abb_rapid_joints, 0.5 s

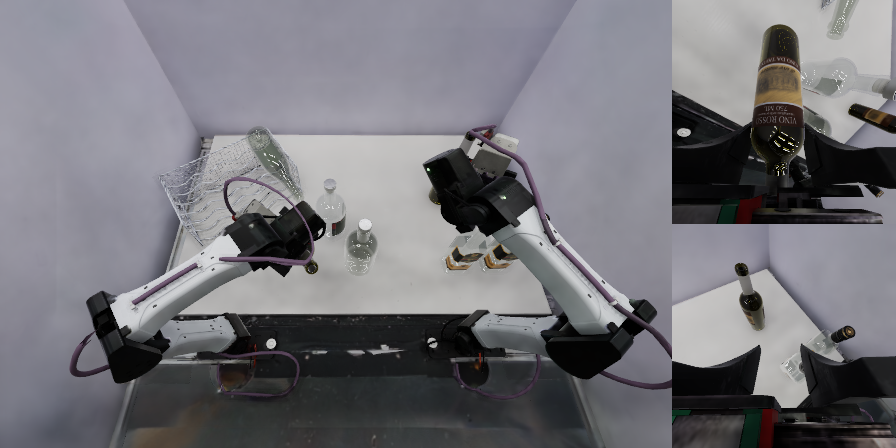R joints 35 73 82 -66 64 44, 284 -279 313, 71 -59 -38, -58 -80 15, 64. L joints -52 69 67 -69 -28 -98, 199 134 192, 55 6 -84, 67 -64 39, 75. Camera -112 44 853, 50 -1 -87, -1 -100 0
T_ROB_R: MoveAbsJ [34.9,72.6,82.4,-65.7,63.7,43.9], vmax, fine, tool0;
T_ROB_R: g_MoveTo 64.0;
T_ROB_L: MoveAbsJ [-52.0,68.8,67.4,-68.8,-27.6,-98.4], vmax, fine, tool0;
T_ROB_L: g_MoveTo 74.9;

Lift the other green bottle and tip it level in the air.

T_ROB_R: MoveAbsJ [33.8,78.1,67.7,-27.6,70.4,32.2], vmax, fine, tool0;
T_ROB_R: g_MoveTo 83.7;
T_ROB_L: MoveAbsJ [-55.4,65.8,50.7,-53.2,-44.0,-89.2], vmax, fine, tool0;
T_ROB_L: g_MoveTo 33.3;
